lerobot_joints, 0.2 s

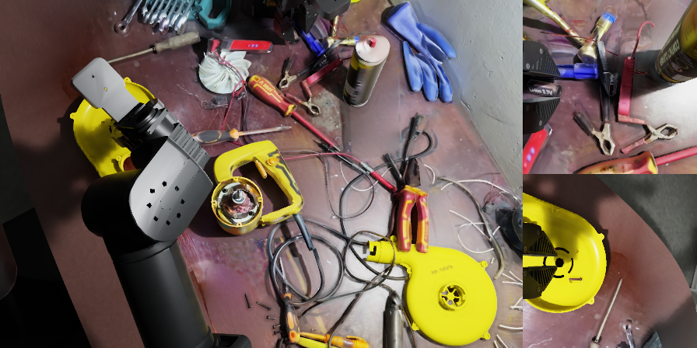R joints -27 -27 59 -134 13 61 72, 232 104 86, -21 60 -77, 94 34 0, 12. L joints -87 21 -104 -61 17 40 -60, 600 153 43, 13 1 -99, -99 -2 -13, 26. Camera 275 -280 778, 15 27 -95, 87 -49 0
{"right_j1.pos": -26.8, "right_j2.pos": -27.4, "right_j3.pos": 58.9, "right_j4.pos": -134.2, "right_j5.pos": 13.0, "right_j6.pos": 60.8, "right_j7.pos": 71.7, "right_grip.pos": 11, "left_j1.pos": -87.1, "left_j2.pos": 21.4, "left_j3.pos": -103.9, "left_j4.pos": -61.2, "left_j5.pos": 17.5, "left_j6.pos": 40.5, "left_j7.pos": -60.2, "left_grip.pos": 24}

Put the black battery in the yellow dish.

{"right_j1.pos": -23.2, "right_j2.pos": -39.1, "right_j3.pos": 54.2, "right_j4.pos": -140.7, "right_j5.pos": 11.0, "right_j6.pos": 55.9, "right_j7.pos": 73.7, "right_grip.pos": 10, "left_j1.pos": -85.2, "left_j2.pos": 19.8, "left_j3.pos": -103.8, "left_j4.pos": -57.9, "left_j5.pos": 17.4, "left_j6.pos": 39.0, "left_j7.pos": -59.2, "left_grip.pos": 24}
